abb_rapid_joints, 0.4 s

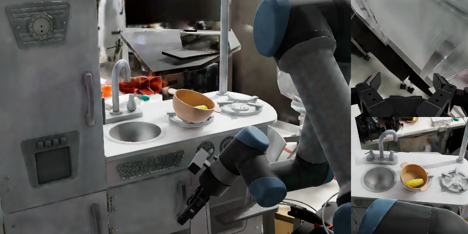R joints -206 -42 120 -192 -61 -46, 630 -25 82, 53 28 -80, 45 -89 -1, 85. Camera -196 916 835, 63 -69 -36, -74 -67 0
MoveAbsJ [-205.9,-41.7,119.8,-192.1,-61.4,-46.2], vmax, fine, tool0;
g_MoveTo 84.7;

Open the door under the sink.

MoveAbsJ [-203.6,-41.5,121.5,-196.7,-64.1,-40.9], vmax, fine, tool0;
g_MoveTo 84.9;
